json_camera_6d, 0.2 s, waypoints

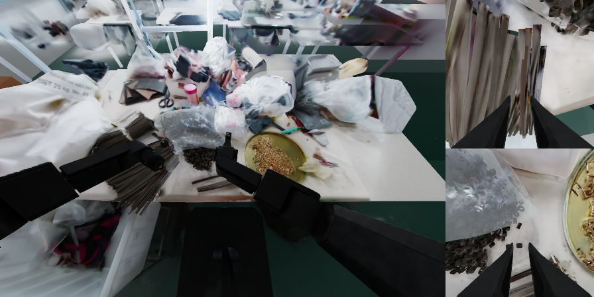R 20 43 649, 5 14 99, 99 12 -7, 26. L -316 88 619, -1 48 88, 87 44 -23, 33. Base. Camera 639, 1 -49 -87
{"right": {"position": [0.020, 0.043, 0.649], "rotation": [0.125, -0.983, 0.133, 0.991, 0.116, -0.067], "gripper": 0.026}, "left": {"position": [-0.316, 0.088, 0.619], "rotation": [0.497, -0.757, 0.425, 0.868, 0.439, -0.232], "gripper": 0.033}, "base": [0.000, 0.000, 0.000]}

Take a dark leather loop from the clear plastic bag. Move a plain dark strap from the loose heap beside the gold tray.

{"right": {"position": [0.019, 0.049, 0.659], "rotation": [0.128, -0.982, 0.138, 0.990, 0.119, -0.071], "gripper": 0.025}, "left": {"position": [-0.316, 0.090, 0.622], "rotation": [0.497, -0.756, 0.425, 0.868, 0.439, -0.233], "gripper": 0.033}, "base": [0.000, 0.000, 0.000]}
